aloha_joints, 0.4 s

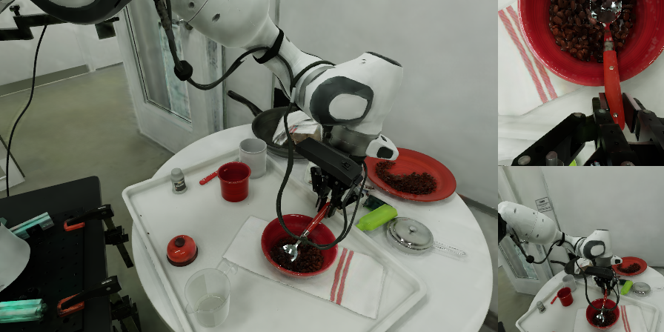R joints -3 54 -8 -77 3 120 -23, 669 -122 87, -20 -5 -98, -23 97 0, 17. Camera 308 -486 587, 33 72 -61, 91 -42 0
[-0.049, 0.948, -0.146, -1.352, 0.057, 2.088, -0.402, 0.20]

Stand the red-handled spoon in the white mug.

[-0.049, 0.948, -0.145, -1.346, 0.055, 2.075, -0.408, 0.00]
